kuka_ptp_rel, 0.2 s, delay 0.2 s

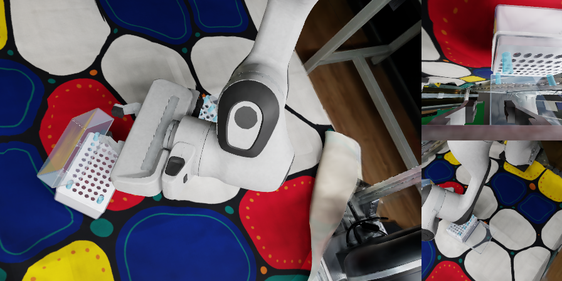R joints 22 47 -25 -104 -29 96 10, 479 -144 112, -63 -68 -38, 74 -67 -2, 38. Camera 731 -380 761, -23 50 -83, 39 83 40

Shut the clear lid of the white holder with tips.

PTP_REL {A1 -0.12, A2 -0.06, A3 0.07, A4 -0.02, A5 -0.08, A6 0.00, A7 0.02}
GRIP(36.3)
